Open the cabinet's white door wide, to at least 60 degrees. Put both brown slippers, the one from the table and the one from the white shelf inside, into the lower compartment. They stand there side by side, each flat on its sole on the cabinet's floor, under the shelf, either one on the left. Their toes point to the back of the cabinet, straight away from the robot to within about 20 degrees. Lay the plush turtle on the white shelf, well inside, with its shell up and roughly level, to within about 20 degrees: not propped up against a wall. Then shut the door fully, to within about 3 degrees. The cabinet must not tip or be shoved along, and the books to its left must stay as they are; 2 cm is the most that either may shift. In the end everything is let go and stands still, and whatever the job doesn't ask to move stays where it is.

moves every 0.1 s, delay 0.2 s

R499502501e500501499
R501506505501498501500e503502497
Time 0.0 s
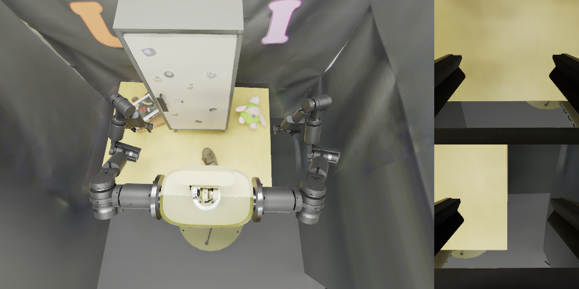C572 R600786362499600498600501496078e624749321 L392789366502600496600498499078e373754326

R498512510503494503500e504505493
R495518514504493504500e505507490
R492522518505491504500e506509489
R490526522507489505500e506510486
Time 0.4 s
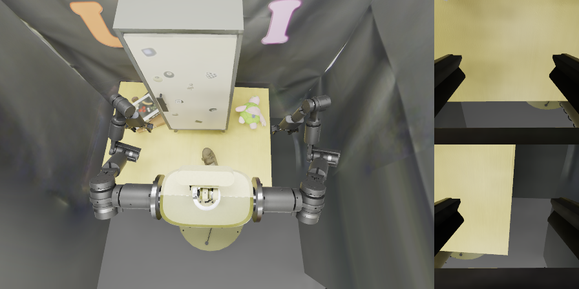C572 R597789366494600501600505503078e625751319 L392789366502600496600498499078e373754326

R488529524508489507500e507512483
R488531524509489507500e508512481
R488532525510489507500e509512480
R489532525511489507500e509512478
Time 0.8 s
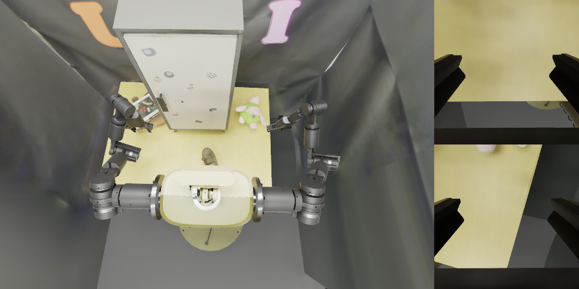C572 R591801376483598511597514521078e627756313 L392789366502600496600498499078e373754326

R491531526513491506500e509511477
R495530523513492505500e509511476
R500529522513493504500e509509477
R504528521513495503500e509508477
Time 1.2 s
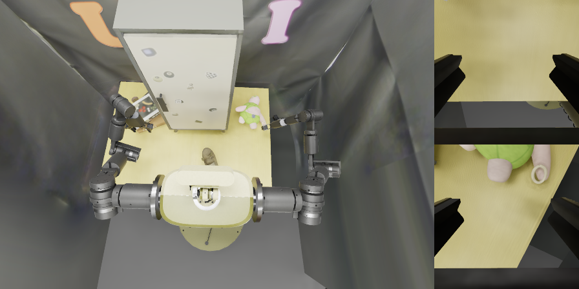C572 R585814387470592525590519540078e630761304 L392789366502600496600498499078e373754326

R508525520513496501500e508507478
R513524516512498500500e508506478
R516520514512499499500e508505479
R518518511510499498500e507503482
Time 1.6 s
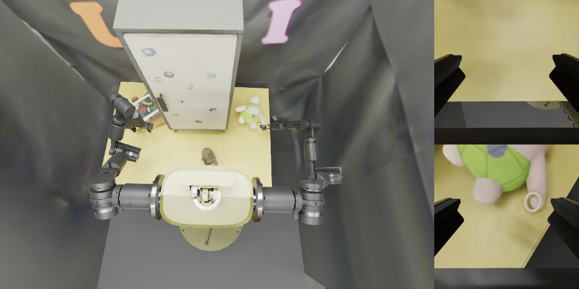C572 R585825397463584540586514550078e632764295 L392789366502600496600498499078e373754326

R518516509509500497500e506502485
R517512506507501497500e505501487
R514509503505500498500e504500491
R509505502503500498500e503500495
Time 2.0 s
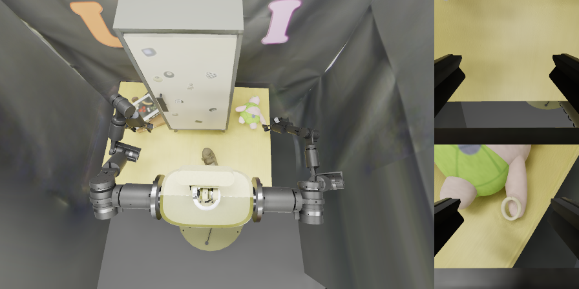C572 R591832402464578552586504552078e634766288 L392789366502600496600498499078e373754326

R506502500e502499499
R504501499
R503500499
R503500499
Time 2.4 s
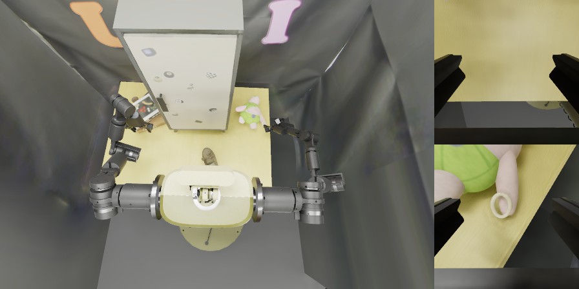C572 R594834403466576555586501551078e635766285 L392789366502600496600498499078e373754326

R503500499
R502500500
hold
hold
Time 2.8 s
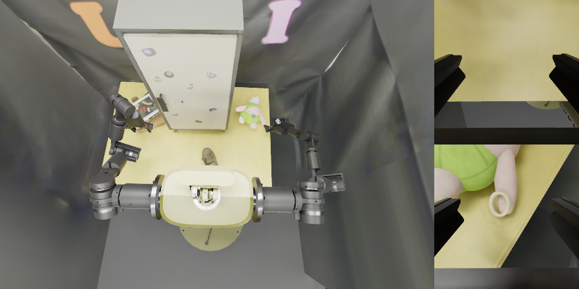C572 R595834402466576555586501551078e635766285 L392789366502600496600498499078e374755326

L508511497499499500500e504507496
L530537490497495498500e516523483
L555564477496491496500e529540467
L573578463495489495500e537547453
L578574455494489493500e539543447
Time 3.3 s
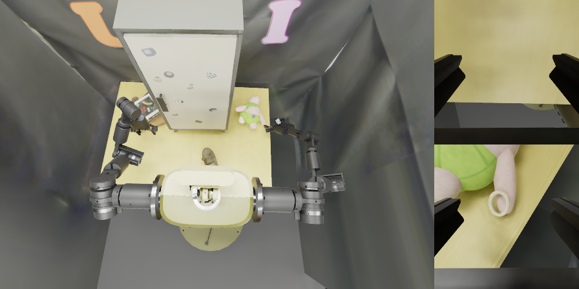C572 R595834402466576555586501551078e636766285 L401800362504600494600496505078e378760321

L569558455495490493500e534533450
L545533469497494496500e521518467
L517513486e508507486
L503503497
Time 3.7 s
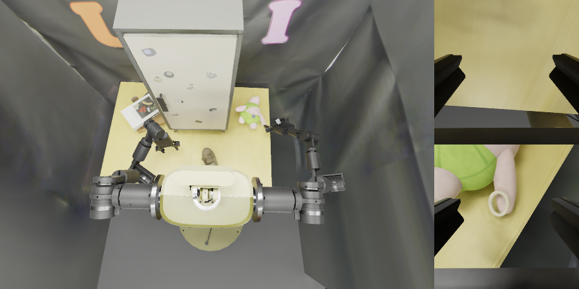C572 R595834402466576555586501551078e636766285 L432828343515598487597488521078e392776302

hold
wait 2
L504500499e502500499
L517501494499499500500e507501499
L533502487499497500500e515501498
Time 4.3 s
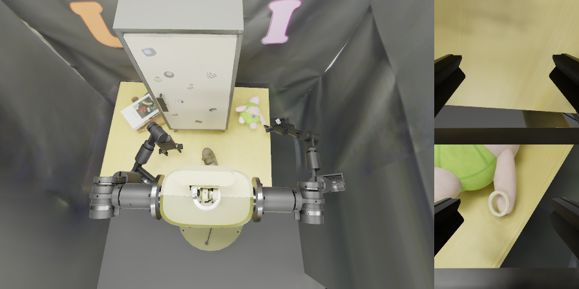C572 R595834402466576555586501551078e636766285 L433829343515598487597488522078e394778299

L545501481499497500500e521502497
L554499476498497500500e526500498
L560496473499496500500e530499497
L562493471500495499500e531498496
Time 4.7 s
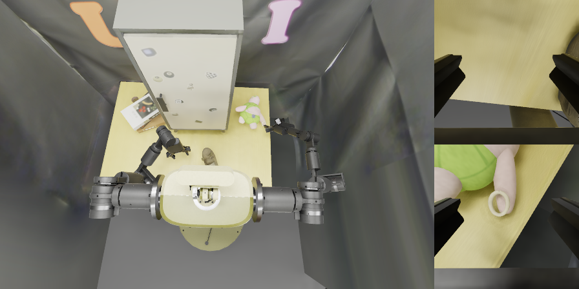C572 R595834402466576555586501551078e636766285 L448829337515598487596489527078e401778298

L559491471500495499500e530497496
L554489473501496499500e528496496
L545488477501496498500e524496496
L534489482501497498500e518497496
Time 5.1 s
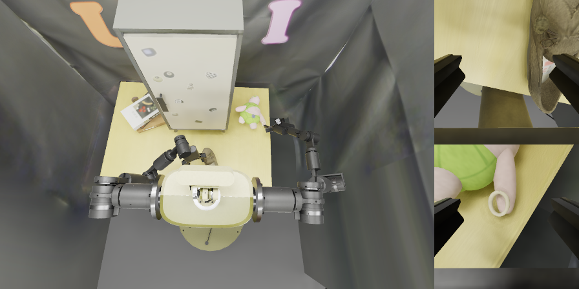C572 R595834402466576555586501551078e636766285 L473826324517598487593488535078e413777297

L520493489e511498498
L507498496e504499499
hold
hold
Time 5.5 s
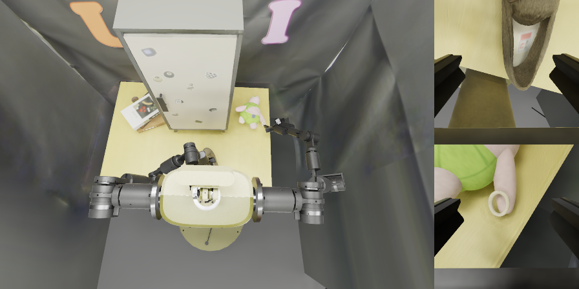C572 R595834402466576555586501551078e635766285 L486822317519598489592486538078e420776295

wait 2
R498505502500500500487 L502505497501499500476
R496509505500500500487 L504510494501499500476
R496510506500500500491 L504511493501499501483
R496510506 L504511494
R495510506500501500492 L504511495501499500489
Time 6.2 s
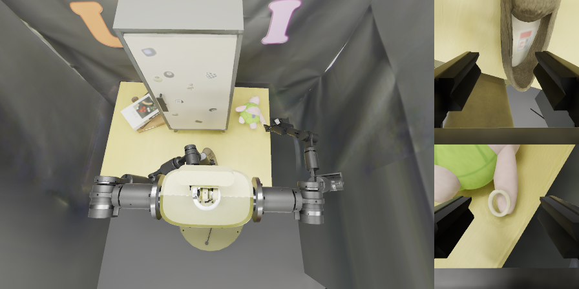C572 R594837403466577555586501551062e634767286 L487825316519598491591486539051e420777293

R495510506500501500492 L504512496501499500487
R495510506500500500493 L504513495501499501490
R496509507 L503512495e503503486
R496509507 L503512497e502503486
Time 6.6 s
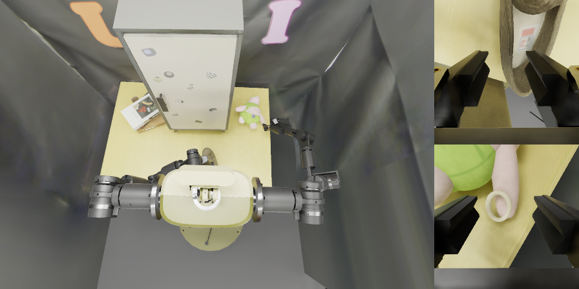C572 R592842406467577555586501551053e630769289 L489831314519598493590486540036e419778290

R496509507 L503513498
R495509507 L502513499
R495509507 L503513499
R495509507 L503513499
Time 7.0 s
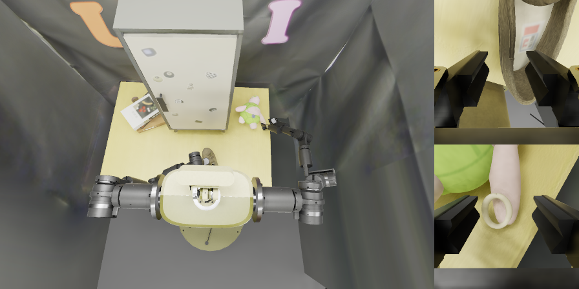C572 R591845409467577555586501551053e626769292 L490835312519598493590486540037e420779286

R496508507 L502512499e502502489
R496507506 L502511499e503502488
R496507505 L502510499
R496506505 L501509500
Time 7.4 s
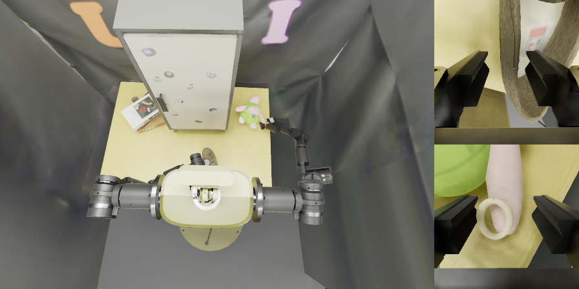C572 R589849412467577555586501551053e623770295 L491841312518598493591486540037e419780284

R498503503500500500460 L501505500500500500462
R499500501500500500460 L500501500500499500462
R500500500500500500460 L500500500500500500474
R500500500500500500472 L500500500501500500486
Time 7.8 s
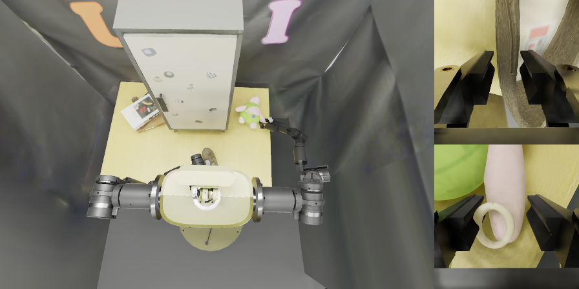C572 R588851413467577555586501551036e621770297 L492844312518598493590486541020e419780283

R500500500500500500472 L500500500501500500487
R500500500500500500473 L500501500500500500487
R500494499 L500494501
R501489499 L500488501
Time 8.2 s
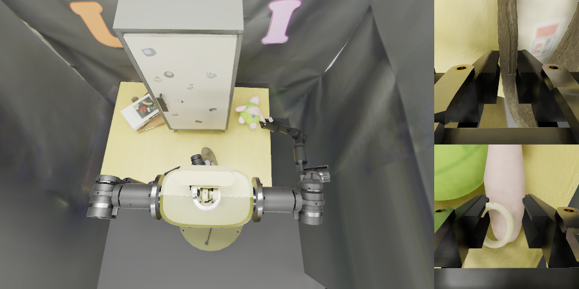C572 R588851413467577555586501551029e621770297 L491844312518598493590486541014e419780283

R502488499 L500487501
R501487499 L500487502e508498498
R501487498 L500487502e508498498
R501488498 L501486501
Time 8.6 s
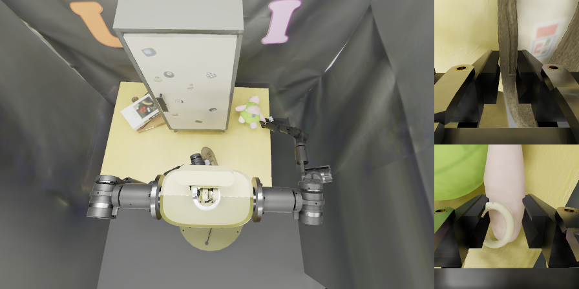C572 R588847413467577555586500551029e622769296 L491840312518598493590486541014e420780283

R501494499 L500493501
hold
hold
hold
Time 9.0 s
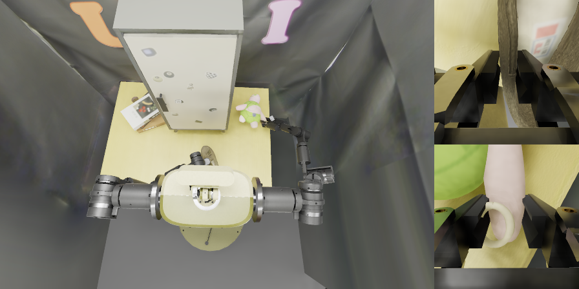C572 R588844412467577555586500551029e625769295 L491836313518598493590486541014e423779283

Le500500500
L498501503500501500490e499500500
L495501506501503500490e499500501
L492501509502503501490e498500501
L489502512502504501490e498500502
L487502514502506501490e497500502
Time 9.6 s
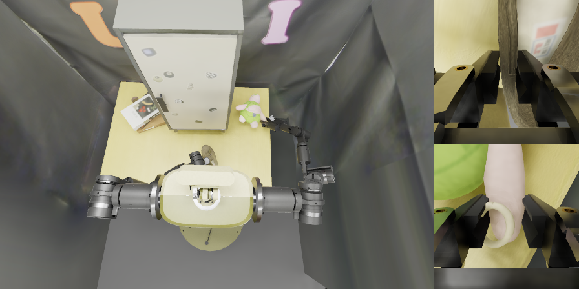C572 R588844412467577555586500551029e625769295 L490836314518598493591486538014e422779283

L485502516502506501490e497500502
L482503518502507502490e497500503
L479503519503508502490e496500503
L477503521503508502490e495501502
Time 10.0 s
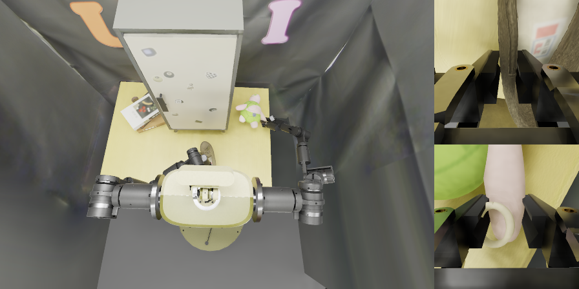C572 R588844412467577555586500551029e625769295 L484837321516599495595486529014e421779284

L475503521503509502490e496500503
L472502522503510503490e495500503
L470503521502510503490e496500504
L468502521502510503490e495500504
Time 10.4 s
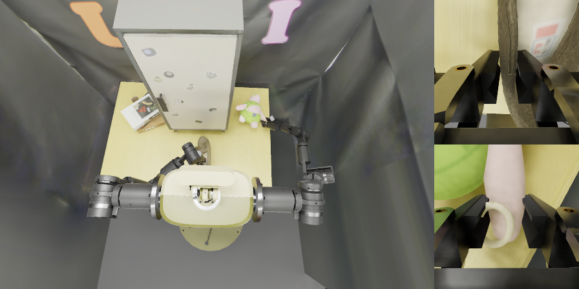C572 R588844412467577555586500551029e625769295 L473838331512599498599489512014e419779285

L466502521502511503490e495500504
L465502520502511503490e495500504
L463501519501511504490e495500504
L461501518501512504490e496499504
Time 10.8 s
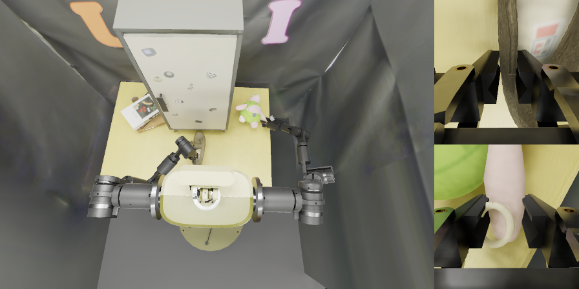C572 R588844412467577555586500551029e625769295 L460839339508600499600492496014e417779287

L461500516501512504490e495500503
L461500513500511504490e495500503
L461500511500512503490e495500503
L461499510499512503490e495500503
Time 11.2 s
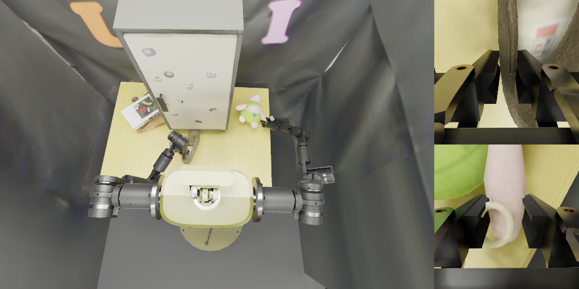C572 R588844412467577555586500551029e625769295 L444840346502600499597498477014e415779288

L461499508499511503490e495499504
L462499506499511503490e495500502
L462499503498511503490e496499503
L465498502498511503490e496499503
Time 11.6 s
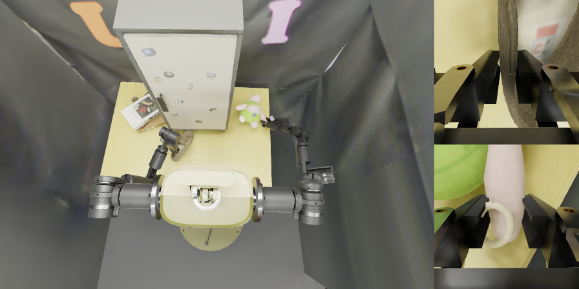C572 R588844412467577555586500551029e625769295 L427839350497600498591502458014e413779289

L466498500498510502490e496499503
L468498499498510502490e497499502
L469498498497509502490e497499503
L472498497497508501490e497499503
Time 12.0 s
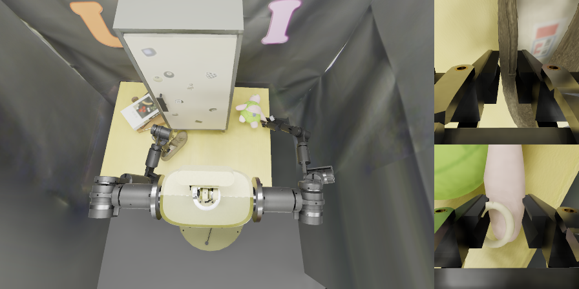C572 R588844412467577555586500551029e625769295 L412839351493600496582504443014e412779290

L474498496498508501490e497499502
L477498495498508501490e498500501
L479498495497507501490e498499502
L482498495497505500490e498499503
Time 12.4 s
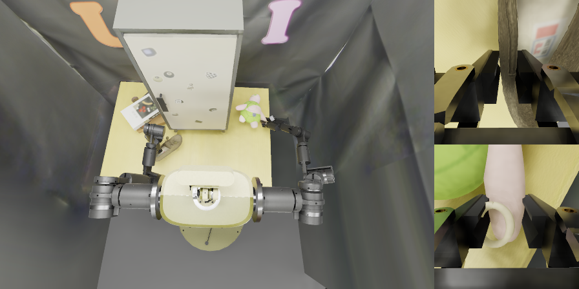C572 R588844412467577555586500551029e625769295 L400838350490599494573503432014e410779291

L485498496498505500490e498499501
L487498496499504500490e499500500
L490499497499503500490e499500500
L493499498e499500501
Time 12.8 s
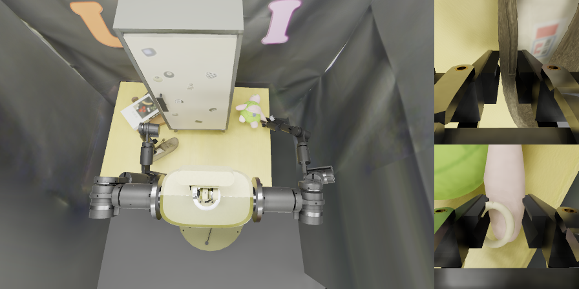C572 R588844412467577555586500551029e625769295 L393837348489599491566500425014e410778292

L496499499e500500500
Le500500500
hold
hold
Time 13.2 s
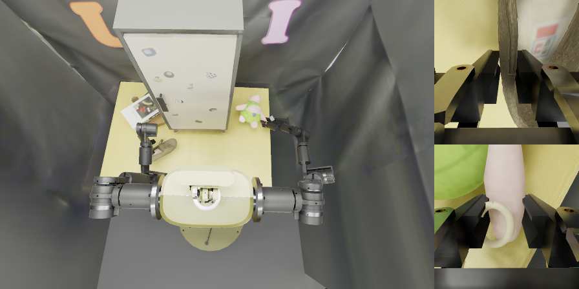C572 R588844412467577555586500551029e625769295 L390837347489599490565500424014e409778292

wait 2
R501501497e502500497
R503502489502499499490e510501487
R503504476504498498490e519500474
R499505462504496497490e526498464
R492504449503494498490e531493458
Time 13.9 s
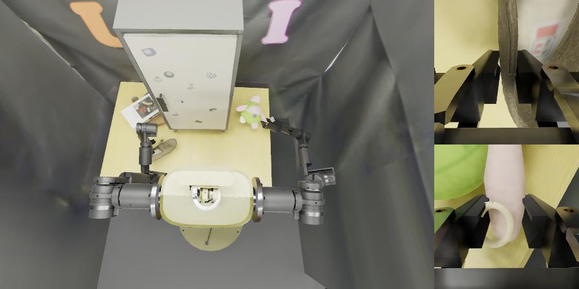C572 R589844408467575557585498552029e629768288 L390837347489599490565500424014e409778292

R480502436503492501490e533488455
R470502424501490503490e534482455
R461496417499490505490e532478459
R459491417497491507490e528475465
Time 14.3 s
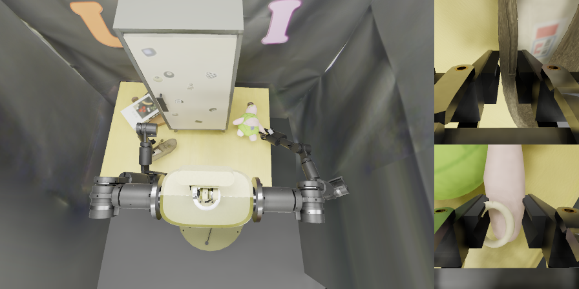C572 R582844386462573557580495560029e640765273 L390837347489599490565500424014e409778292

R464491423496492508490e524476473
R471491439496494507490e517480481
R482493464497497504490e509488490
R495498486e504495496
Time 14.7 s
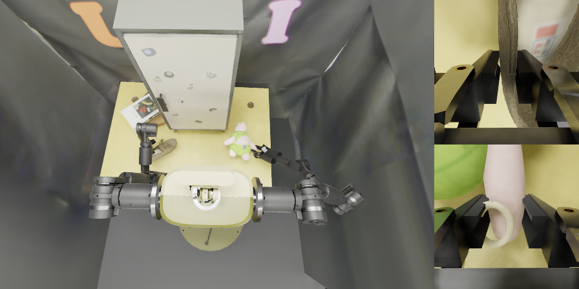C572 R565840354448570549572505569029e651756259 L390837347489599490565500424014e409778292

R500500497
hold
hold
hold
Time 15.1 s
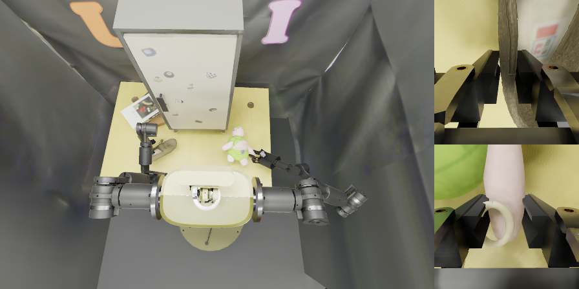C572 R562839347445569547571508570029e653754257 L390837347489599490565500424014e409778292

R497501499e498502500
R490504495500499500490e493508497
R480507490500498500490e486515492
R470509486500498500490e478521488
R463511484501498500490e471525484
R459511483501498500490e464527481
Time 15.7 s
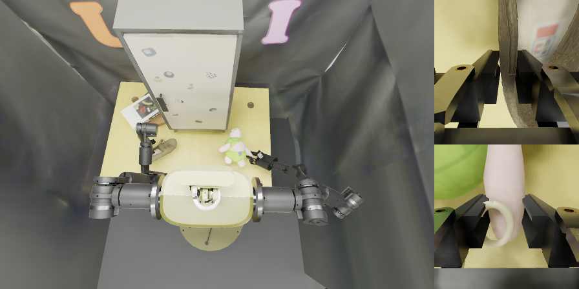C572 R555842344444570545569508572029e646759254 L390837347489599490565500424014e409778292

R455510483e457527478
R453508485501500500490e452526477
R454506488501501498490e447522476
R456502492501503498490e442519476
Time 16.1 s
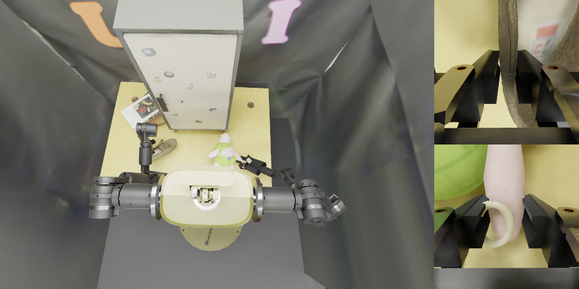C572 R538846338444569545568507573029e632769247 L390837347489599490565500424014e409778292

R460500495501504498490e441514476
R466500498499505497490e441508479
R471498501499506496490e441504482
R477496503499507496490e445500484
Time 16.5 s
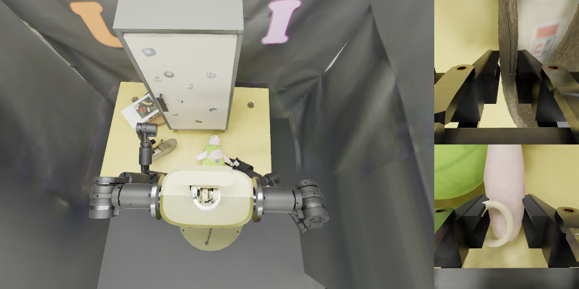C572 R519847334449571548572504570029e605776236 L390837347489599490565500424014e409778292

R483495504498507496490e450496487
R489496504498506497490e457495491
R493497504498506498490e465494493
R495497503498504498490e474495496
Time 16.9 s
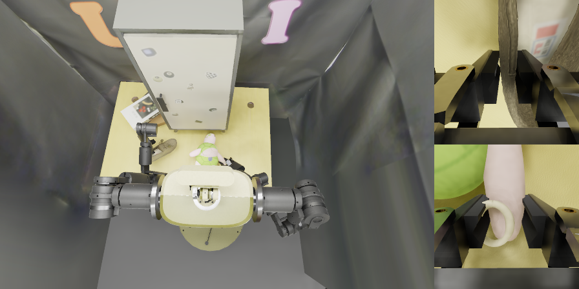C572 R512846336457575551577501563029e586776232 L390837347489599490565500424014e409778292

R497498501499502498490e485497498
Re495499499
hold
hold
